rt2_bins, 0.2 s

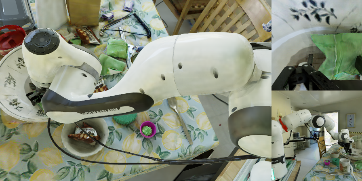R 738 348 30, 20 6 -98, -2 100 6, 70. Camera 379 432 720, 22 -43 -88, -69 -70 17

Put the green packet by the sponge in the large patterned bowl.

0 128 128 128 128 128 128 101
